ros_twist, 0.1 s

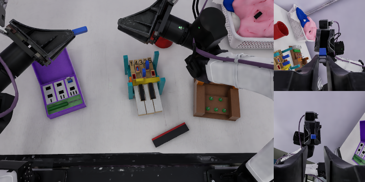R 351 28 293, 33 92 22, 39 9 -92, 29. L 310 159 302, 73 -67 13, -33 -18 92, 13. Camera -3 6 699, 40 -1 -92, -1 -100 1

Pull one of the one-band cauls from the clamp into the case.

right_twist: {linear: {x: 0.004, y: -0.055, z: -0.082}, angular: {x: -0.71, y: -0.95, z: 0.57}}
right_gripper: {position: 0.028}
left_twist: {linear: {x: 0.007, y: 0.111, z: -0.031}, angular: {x: 0.63, y: 0.12, z: 0.24}}
left_gripper: {position: 0.000}
